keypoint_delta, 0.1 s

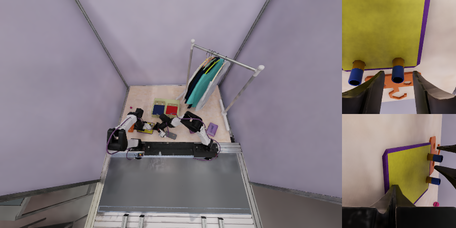R -201 943 338, -81 44 -40, -52 -85 12, 0. L -345 916 343, -5 100 -6, -17 -6 -98, 39. Camera 962, -3 88 47, 100 3 0

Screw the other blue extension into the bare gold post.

R502505498502503500501504501 L500498498531506511468497515
